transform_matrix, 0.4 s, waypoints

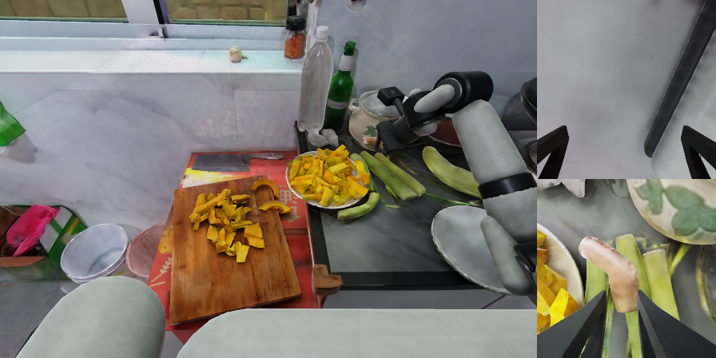R 581 -221 93, 49 11 -87, 26 -97 3, 23. L 61 380 -385, 0 0 -100, 25 -97 0, 89. Base. Camera 64 61 508, 70 0 -71, 0 -100 0
right matrix: 0.833 0.259 0.489 0.581 0.237 -0.966 0.108 -0.221 0.500 0.026 -0.866 0.093; gripper: 0.023
left matrix: 0.967 0.255 0.001 0.061 0.255 -0.967 0.002 0.380 0.001 -0.002 -1.000 -0.385; gripper: 0.089
base: 0.000 0.000 0.000

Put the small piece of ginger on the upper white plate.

right matrix: 0.713 0.543 0.443 0.442 0.481 -0.839 0.254 -0.297 0.510 0.032 -0.860 0.093; gripper: 0.017
base: 0.000 0.000 -0.001
